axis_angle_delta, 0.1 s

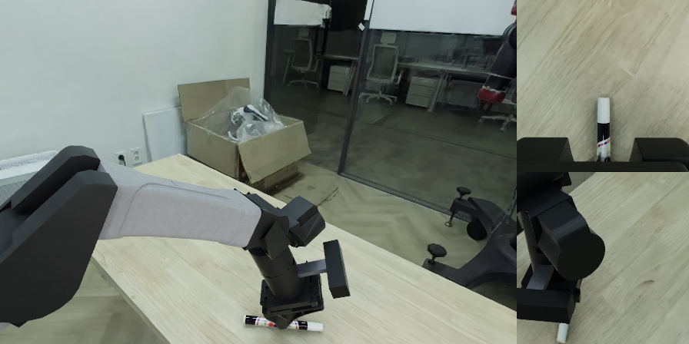R 550 -139 17, 31 -28 -91, -81 -57 -11, 17. Camera 218 -334 502, 70 56 -44, 64 -77 4

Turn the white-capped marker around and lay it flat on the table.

position: -0.2 0.1 -0.1; rotation: -0.59 0.81 0.00 0.4; gripper: 0.3
